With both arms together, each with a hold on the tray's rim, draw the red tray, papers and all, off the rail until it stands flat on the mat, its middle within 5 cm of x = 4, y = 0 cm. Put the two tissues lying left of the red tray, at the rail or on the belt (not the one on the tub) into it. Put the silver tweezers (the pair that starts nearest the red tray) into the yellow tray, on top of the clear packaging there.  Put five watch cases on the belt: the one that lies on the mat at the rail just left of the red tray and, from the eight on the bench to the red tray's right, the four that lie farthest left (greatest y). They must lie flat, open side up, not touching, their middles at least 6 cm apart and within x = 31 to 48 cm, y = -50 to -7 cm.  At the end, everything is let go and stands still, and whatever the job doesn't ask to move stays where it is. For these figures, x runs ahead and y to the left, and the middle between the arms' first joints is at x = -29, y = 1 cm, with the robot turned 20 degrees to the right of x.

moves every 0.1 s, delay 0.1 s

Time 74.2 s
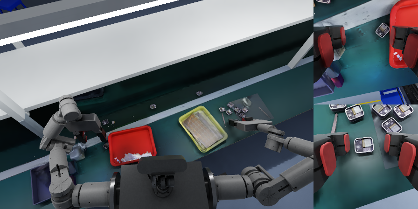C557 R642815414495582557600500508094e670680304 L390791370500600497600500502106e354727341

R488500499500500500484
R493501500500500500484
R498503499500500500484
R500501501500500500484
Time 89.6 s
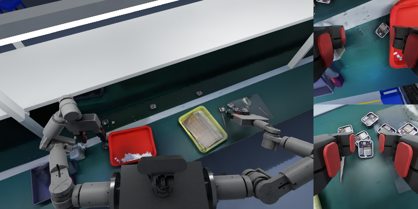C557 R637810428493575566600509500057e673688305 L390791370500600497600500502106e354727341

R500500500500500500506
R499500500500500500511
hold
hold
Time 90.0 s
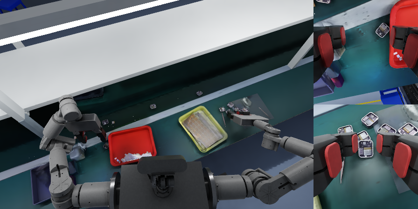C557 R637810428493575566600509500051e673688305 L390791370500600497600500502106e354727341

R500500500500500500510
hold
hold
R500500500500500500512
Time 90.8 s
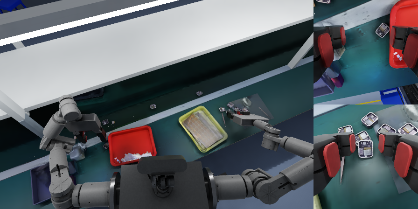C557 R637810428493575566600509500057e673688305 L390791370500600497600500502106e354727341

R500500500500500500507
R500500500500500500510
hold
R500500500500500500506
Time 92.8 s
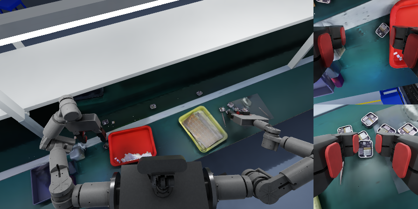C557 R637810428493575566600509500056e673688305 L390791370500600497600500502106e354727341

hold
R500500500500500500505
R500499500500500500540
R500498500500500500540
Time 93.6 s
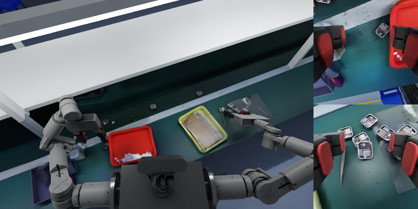C557 R638809428494575566600509499106e673688305 L390791370500600497600500502106e354727341

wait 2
R499500500501499500495
R498500500501499500495
R499501499500500500495
R499501499500499500495
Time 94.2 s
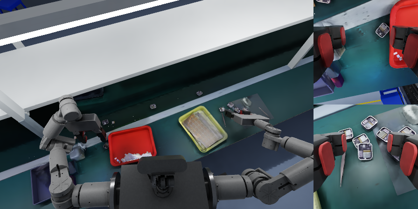C557 R638808429493574567600509500100e673688305 L390791370500600497600500502106e354727341

R498501500500499500495
R498501500500499500495
R498501499501499500495
R498501499501499500495
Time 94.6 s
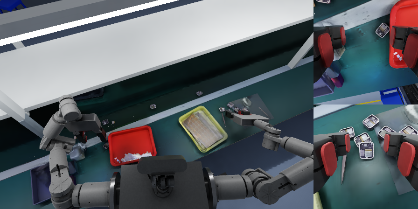C557 R636809428492574567600509501078e673688305 L390791370500600497600500502106e354727341

R499501500500500500495
R499500500500500500495
R500501500500500500495
R500501500500500500495
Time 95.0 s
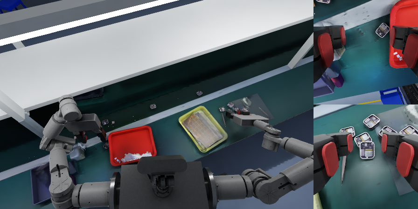C557 R636809428492574567600509502061e673689304 L390791370500600497600500502106e354727341

R500503500500500500495
R500504500500500500495
R500504500500500500495
R500503500500500500495
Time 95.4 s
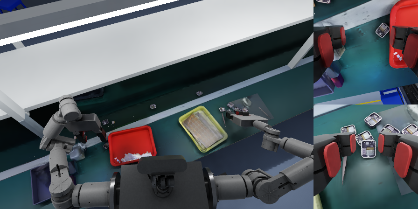C557 R635810428492574567600509502036e673690305 L390791370500600497600500502106e354727341

R500503500500500500495
R500503500500500500495
R500503500500500500496
R500503500500500500495
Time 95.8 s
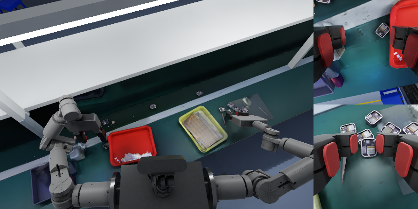C557 R635811428492574567600509503023e673691305 L390791370500600497600500502106e354727341

R498501501501500500496
R498501500500500500495
R500502500500500500496e499498502
hold
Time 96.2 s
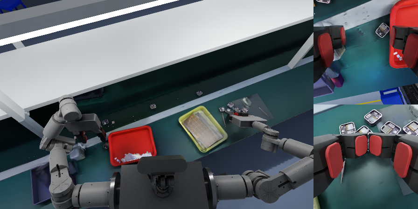C557 R635813427492574567600509502002e674692305 L390791370500600497600500502106e354727341

R500502500
R500503500
R500502501
hold
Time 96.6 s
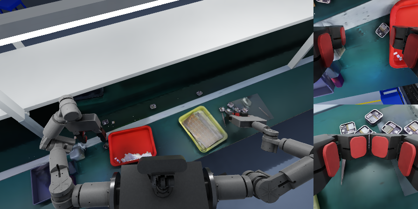C557 R635813428492574567600509502001e673692306 L390791370500600497600500502106e354727341

R500501500500500500508
R499501500
R499502500
hold
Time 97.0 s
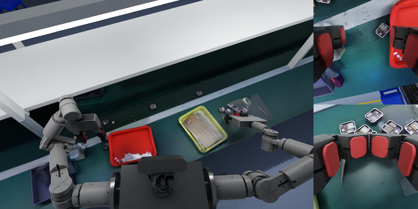C557 R635814428492574567600509502001e673692306 L390791370500600497600500502106e354727341

hold
hold
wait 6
R500496500
R501491500
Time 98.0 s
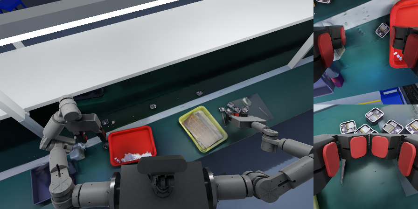C557 R635814427492574567600509502001e673692306 L390791370500600497600500502106e354727341

R500491500
R500493500
R500496500
hold
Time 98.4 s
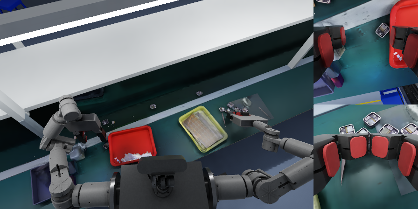C557 R636811428492574567600509501001e673690305 L390791370500600497600500502106e354727341

hold
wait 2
R500495500500500500540
R500489500500500500540
R500490500500500500540
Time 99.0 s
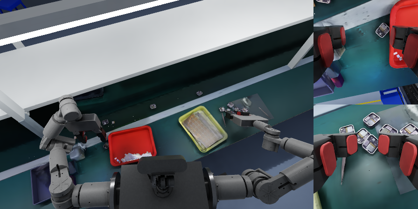C557 R636810428493574567600509501029e673689305 L390791370500600497600500502106e354727341

R500493501500500500540
R500497501500500500540
R500500500500500500527
R500500500500500500511
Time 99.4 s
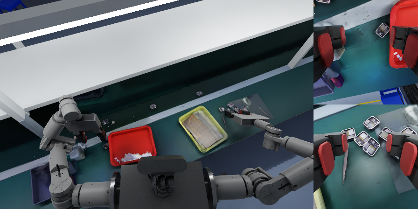C557 R636807428493574567600509501101e672686305 L390791370500600497600500502106e354727341

hold
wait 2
R505501502499502500500e498498504
R520501508498508499500e494493514
R536501514496516498500e486487529
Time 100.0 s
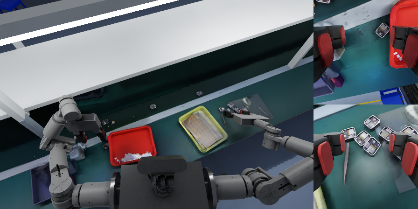C557 R637807429494575566600509499106e671685307 L390791370500600497600500502106e354727341

R547499519495524497500e478483542
R545498518495529498500e469483551
R536496516496531498500e460485556
R522495510497532498500e453489556
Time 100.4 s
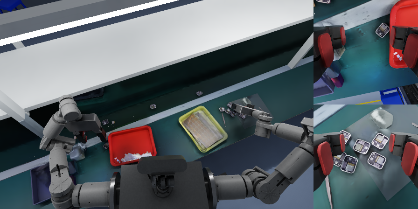C557 R655806437520578559593504462106e660679323 L390791370500600497600500502106e354727341

R505497500498531498500e448494554
R487501491499529499500e445499548
R479503483499526499500e448504540
R472506478498521499500e452506532
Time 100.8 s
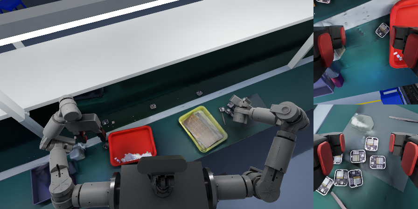C557 R657804437545579542566502425106e639676343 L390791370500600497600500502106e354727341

R475506479498515499500e462506522
R484504486499509499500e478504512
R493502494500504500500e491503505
hold
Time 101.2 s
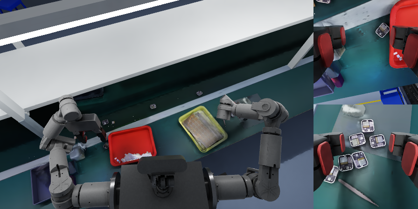C557 R648807430553579532552500414106e624678352 L390791370500600497600500502106e354727341

hold
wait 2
R500502498
R501503497
R502503498
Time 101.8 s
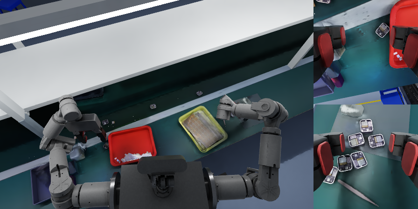C557 R648807429553579531550500414106e624679352 L390791370500600497600500502106e354727341

R501503498
R500501498
R500501499
R501502500
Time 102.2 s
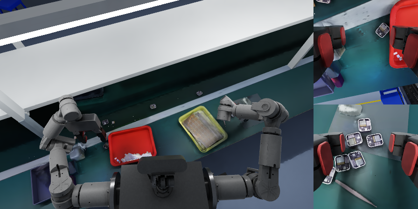C557 R649808428553579531550500414106e625679352 L390791370500600497600500502106e354727341

R501503499
R501503499
R500502499
R500502499
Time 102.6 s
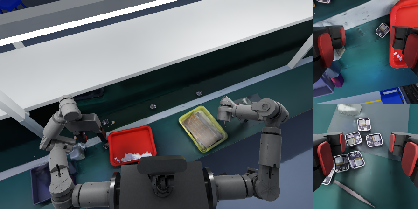C557 R649809428553579531550500413106e625679352 L390791370500600497600500502106e354727341

R500502499
hold
R500502500
R500502500
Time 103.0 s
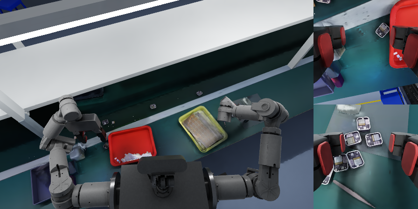C557 R649809428553579531550500414106e625679352 L390791370500600497600500502106e354727341

R500502500
R500502501
R500502501
R500502500
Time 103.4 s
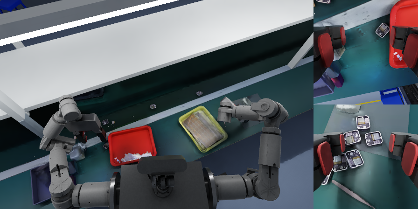C557 R649810427553579531550500414106e625680352 L390791370500600497600500502106e354727341

hold
hold
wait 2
R499502501500499499500
R499505501
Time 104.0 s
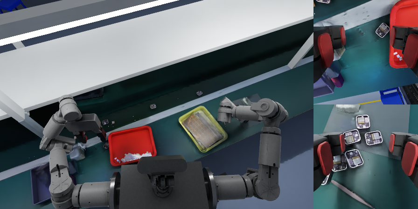C557 R649811427553579531550500414106e625680352 L390791370500600497600500502106e354727341

R499506500
R499505500
R500503499
R500502498
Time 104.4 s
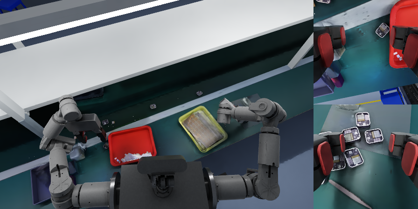C557 R649813427553578531551500414106e624682353 L390791370500600497600500502106e354727341

R501501496
R501500494
R502500493
R503500493
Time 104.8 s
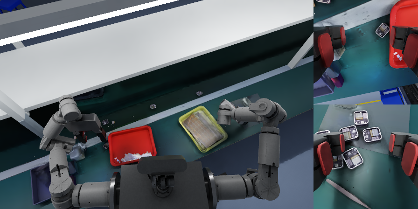C557 R649814426554578532551500414106e625681353 L390791370500600497600500502106e354727341

R503500492
R503500491
R502500491
R502500491
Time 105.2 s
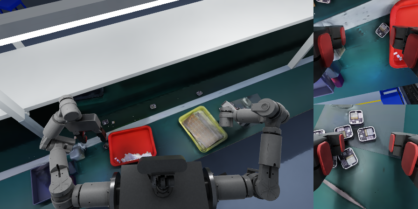C557 R651814422554578532551500414106e627680352 L390791370500600497600500502106e354727341

R500501490
R499501489
R498501488
R498501488
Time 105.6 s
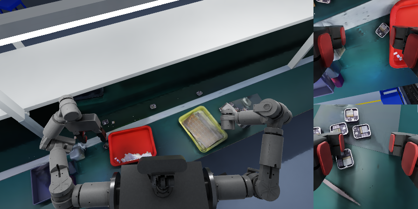C557 R650814418553578532551501414106e628679351 L390791370500600497600500502106e354727341

R498501488
R498501488
R499500488
R499500487
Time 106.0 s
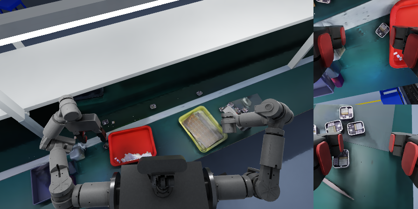C557 R650814414554578532550501414106e628677350 L390791370500600497600500502106e354727341

R499501492
R500500494
R500500491
R500500493
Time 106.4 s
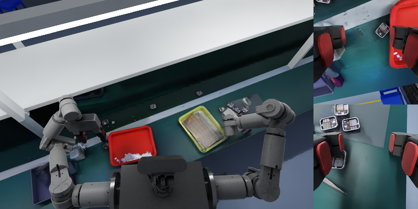C557 R650814409553578532551501414106e629676349 L390791370500600497600500502106e354727341

R501500495
R501500495
R500499498
R499498503
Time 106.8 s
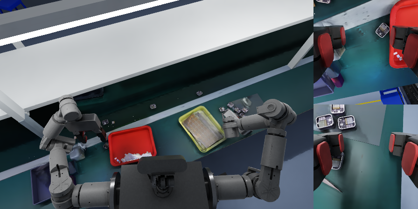C557 R650814407553578532551500414106e630676348 L390791370500600497600500502106e354727341

R497495506
R494492508
R495495506
R497498503
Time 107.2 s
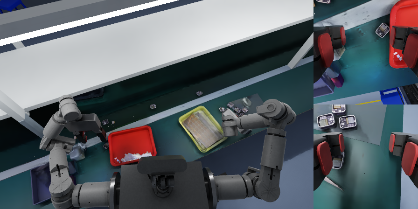C557 R649813408553579531551499414106e629676348 L390791370500600497600500502106e354727341

R498499502
R499499501
R499499501
R498499502
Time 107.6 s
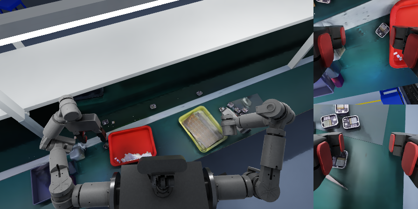C557 R648813409553579531551499414106e628675349 L390791370500600497600500502106e354727341

R498499502
R499499501
R499498501
R499498502
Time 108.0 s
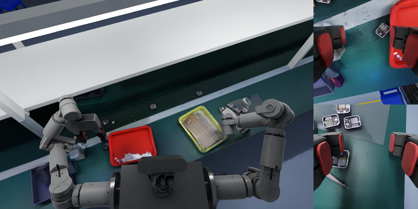C557 R647812409553579531551499414106e628675349 L390791370500600497600500502106e354727341

R498499502
R498499502
R499499501
R499499501
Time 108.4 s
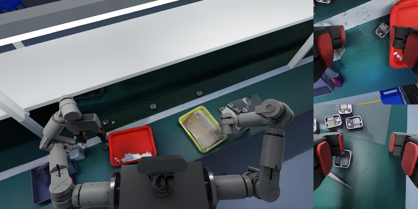C557 R646812410553579531551499414106e627675349 L390791370500600497600500502106e354727341

hold
hold
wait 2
R497500501
R493500502499499501500
